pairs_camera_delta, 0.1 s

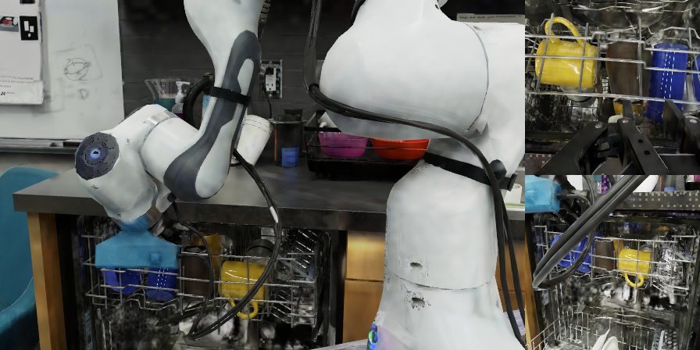R -181 137 1040, 15 50 86, -99 1 17, 34. Camera 294, 0 -97 -23

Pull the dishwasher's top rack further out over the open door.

position x=-3 y=+5 z=+8 rotation rx=+1.3 ry=-0.2 rz=+0.9 grip=-1
